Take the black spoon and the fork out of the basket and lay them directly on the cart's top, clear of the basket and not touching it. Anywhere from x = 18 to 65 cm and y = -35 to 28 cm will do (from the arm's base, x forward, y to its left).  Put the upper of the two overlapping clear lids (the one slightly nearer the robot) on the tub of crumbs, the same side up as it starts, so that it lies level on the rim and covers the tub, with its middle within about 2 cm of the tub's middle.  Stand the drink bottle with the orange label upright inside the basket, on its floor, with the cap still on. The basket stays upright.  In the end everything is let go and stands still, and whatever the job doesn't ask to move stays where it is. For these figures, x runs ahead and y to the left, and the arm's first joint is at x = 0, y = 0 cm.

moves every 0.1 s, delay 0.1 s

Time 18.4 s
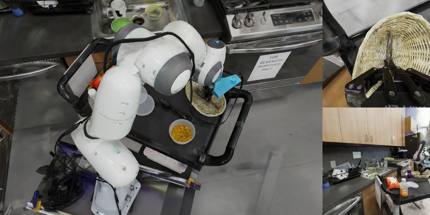C560 R558761413506599490422499438011e494619353

R486432493501498500490
R471432488501497500490
R456452483501496500490
R447473478501496500490
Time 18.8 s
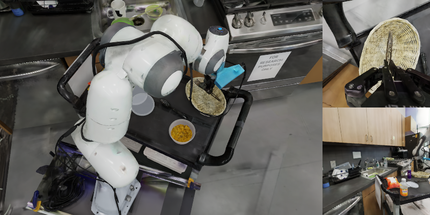C560 R556745414506599491422498437011e488614347

R444489475501496500490
R458496479501497500490
R460497481502497499490
R460496484504497498490
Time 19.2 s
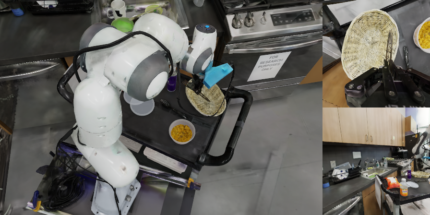C560 R542742410503599490425496434011e480608341

R454497484504497498490
R464495487504498498490
R462494487504498498490
R461494486505498498490
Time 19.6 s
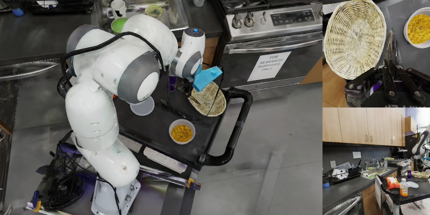C560 R531743407502599490427495432011e474606337

R455496485505497498490
R465496487505498497490
R464495487504498497490
R462495486505498497490
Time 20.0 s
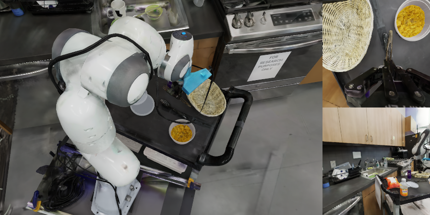C560 R519743404501600491429495429011e468604333

R456496485505498498490
R465496488505499497490
R464495487505499497490
R462495487505499497490
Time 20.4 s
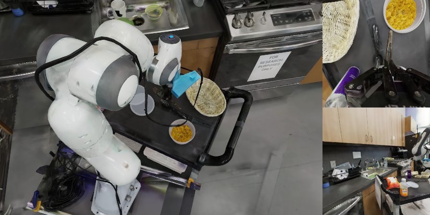C560 R508744401501600492432495427011e463603329

R457496485505498498490
R467496488505499497490
R466496487505499497490
R464497487505499497490
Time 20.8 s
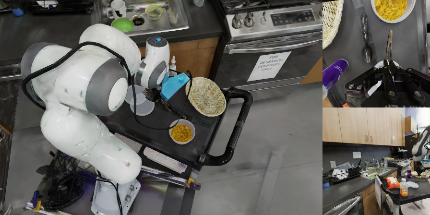C560 R497744399500600493434494425011e458602324

R458498486505498498490
R468497489505499497490
R467497488505499497490
R465498487506499497490
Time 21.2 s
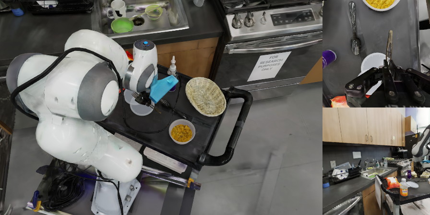C560 R485745396499600493436494423011e453602319

R459499486506499498490
R470499489505499498490
R473508489506499498490
R475517490506499498490
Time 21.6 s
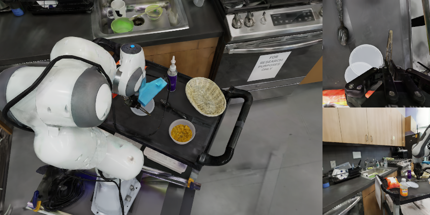C560 R474746393499600494438494422011e450602314

R473525490506498498490
R476532491505498498490
R481534493504498499490
R487532495503499500490
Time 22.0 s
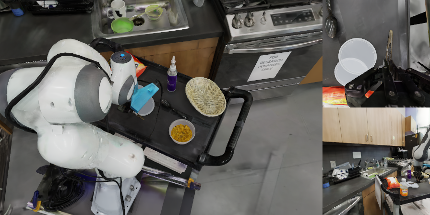C560 R467752391500600497441497419011e451602316

R490528498
R494524500
R496520501
R498516502503501499490
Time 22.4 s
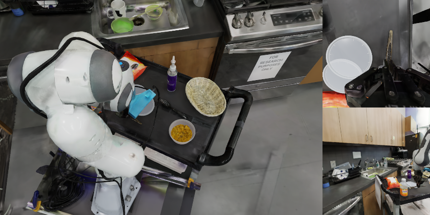C560 R464760389499600497442497419011e454602326

R500513502503501499490
R501510503503500498490
R502509503503500498490
R503509504503500498490
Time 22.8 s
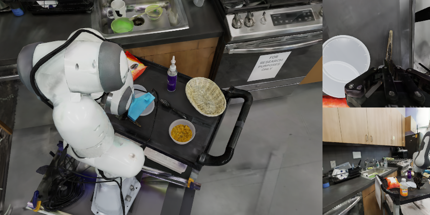C560 R463764389498600497441497419011e457603333

R502508504
R502505503
R501502503
R501500504
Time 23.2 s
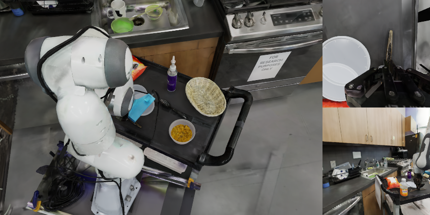C560 R463766389499600497441497419011e459604337

R501499504503500499490
R502499503503500499514
R502499502502500499514
R501499499501500499514
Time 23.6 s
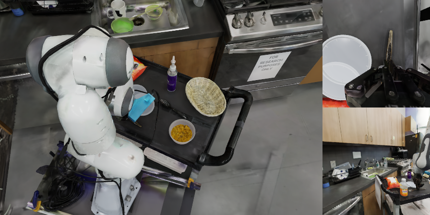C560 R463766390499600499441498419015e459604337

R501500498501500499505
R501500497
R501500497
R501500498
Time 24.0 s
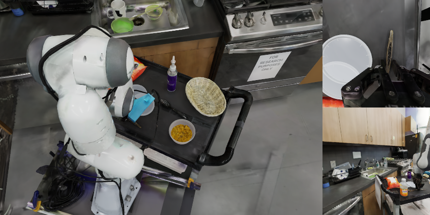C560 R463767390500600500441500419025e459604337

hold
hold
hold
hold
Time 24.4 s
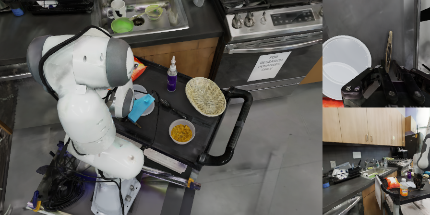C560 R463767389500600500441500419025e459604337

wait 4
R501488501
R501478501
R502467500500503502500
R502458499499505504500
R503463499500511508500
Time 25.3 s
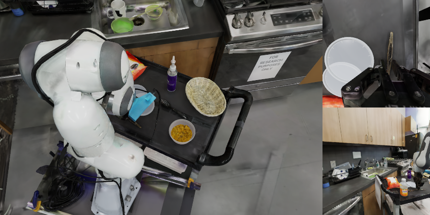C560 R465763390500600500439500421025e457603331

R503470499500516511500
R502480498500519514500
R501487497500521515500
R501491499500521516500
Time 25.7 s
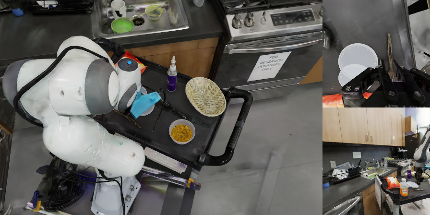C560 R468754391493600502425496433025e454602319

R500493501500521517500
R499493503500521517500
R499493506501522518500
R499493507501522518500
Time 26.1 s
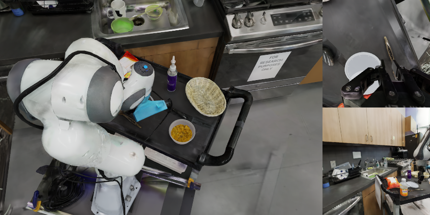C560 R472753389482598506413486453025e456602317

R500493508502522518500
R501494509502522518500
R502495509502522518500
R503496510502522518500
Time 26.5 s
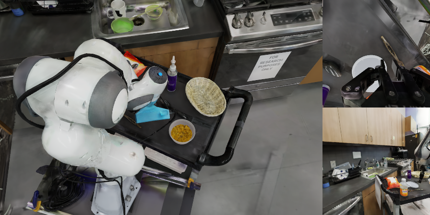C560 R475752390471595513406475476025e459602316

R505498510502522517500
R506499511502522517500
R507499511502522517500
R508499511503522517500
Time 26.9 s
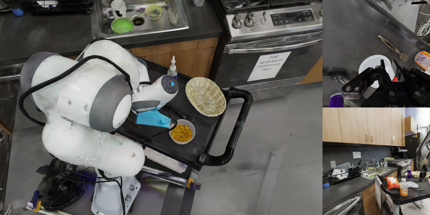C560 R478751390463590522407462499025e461602317

R509499512503523517500
R509499512503523517500
R509499513503523517500
R509500513503523516500
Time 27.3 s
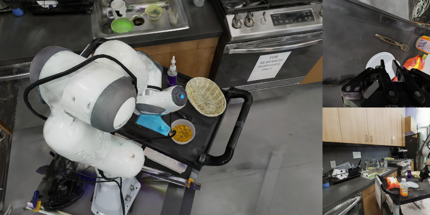C560 R481751391458584533416450520025e464602319

R509501513503524516500
R509503513503524516500
R508505513503524516500
R508507513503525516500
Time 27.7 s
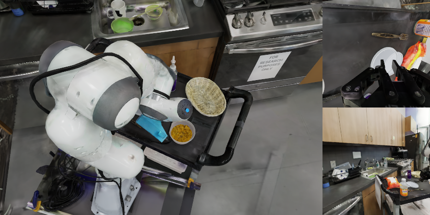C560 R483752391456578544430439538025e466602322

R508509513503525515500
R508511512503524515500
R508511512504524514500
R508515512504518511500
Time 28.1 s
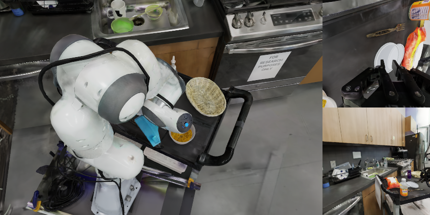C560 R484754392458572555451431553025e470603326

R508517511504513507500
R508518511503508504500
R507517511503505502500
R507515511503503501500
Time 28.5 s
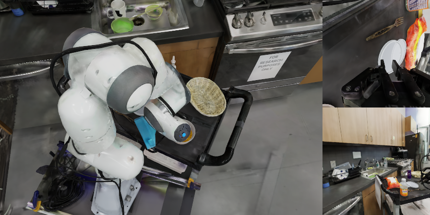C560 R485758392460569561464427559025e473605333

R506513510504502500500
R506511510504501500500
R506511510504501499500
R506511510504502499500
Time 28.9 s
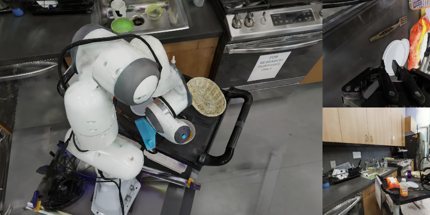C560 R485762392460569561465427559025e476606338

R506508510504502499500
R505506510504502499500
R505503510504501499500
R505502511504501499500
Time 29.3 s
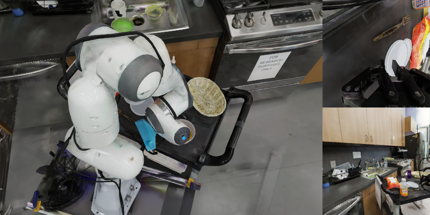C560 R485764392460569561465427559025e477607341

R505501511504501499500
R505501511504501500500
R504502508503501500500
R503502505
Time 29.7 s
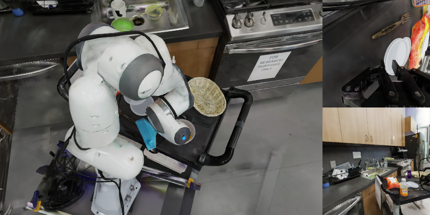C560 R486764394461567563465426558025e478608342

R502502502
hold
hold
hold
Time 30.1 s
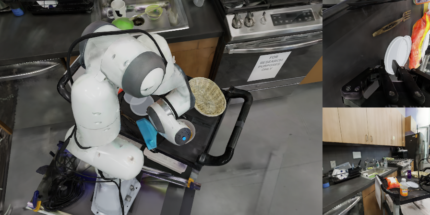C560 R487765395461567563466426557025e479609344

R500498499
R500498499
R499498499
R499498500
R499498500
R499498500
R497498503
R494498506
R493499509
R491499511
R489499513
R489500513
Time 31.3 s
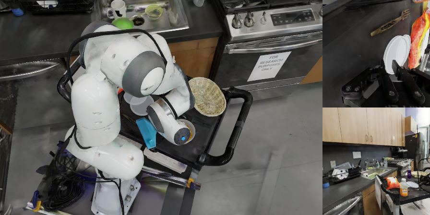C560 R486764396461566564467425557025e478609344

R490500513
R491501513
R491501512
R491502512
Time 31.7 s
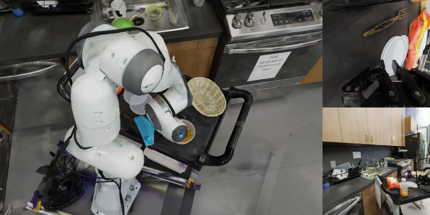C560 R484764400461565565467424556025e477609345

R491503512
R491503511
R493504508497499499500
R494505507497499499500
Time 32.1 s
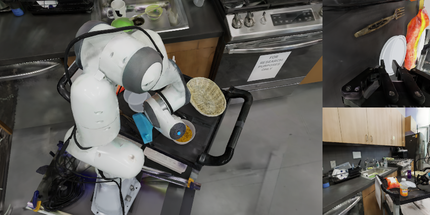C560 R482763403461564566467423555025e477609346

R494506507496500499500
R494507507496500499500
R494509506496499499500
R495509504496499499500
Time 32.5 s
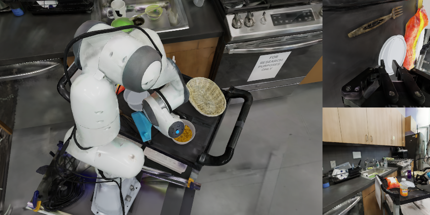C560 R481763405461564566467423555025e476609346

R497510502496499499500
R498510501496499499500
R498509501496499499500
R497509501496499499500
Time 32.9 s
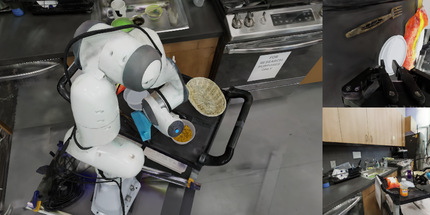C560 R481763405461564566467423554025e476609347

R497509501496499499500
R498508500496499499500
R498506500497500499500
R500503500
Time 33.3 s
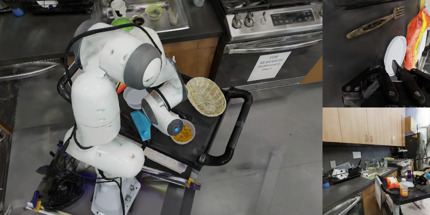C560 R480765406461565565466424556025e476610348

hold
R500501499
R500501498
R500501498
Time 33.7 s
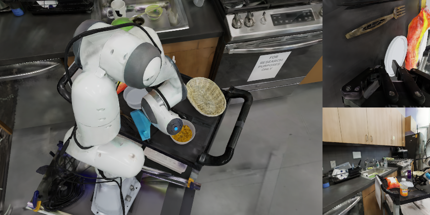C560 R480765406461566564466425556025e476610348

R500501498
R500501498
R500501498
R500501498
R500501498
R500501498
R499501500
R498501502
R497502503
R497503503
R497503502
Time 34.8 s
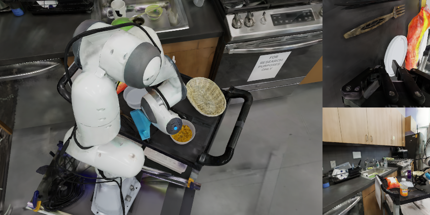C560 R480765407462566564466425557025e475610348

R498503501
R498503500
R498503499
R498503499
R498503499
R498503499
R498503499
R498503499
R498503499
R498503499
R498503499
R498503499
R498503499499499500475
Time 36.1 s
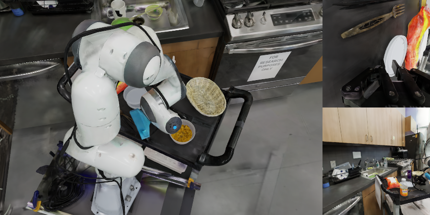C560 R480765407462566564466425557025e475610349

R498503499499499500475
R499502499499499500479
R500500500500500500485
R500500499500500500485
